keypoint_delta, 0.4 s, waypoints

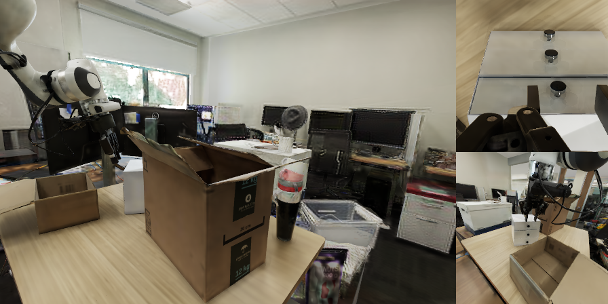R -406 222 798, 26 96 7, -28 0 96, 45. Camera 410, 1 21 98, 100 -5 0

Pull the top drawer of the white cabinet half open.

R520553506496501502499501493
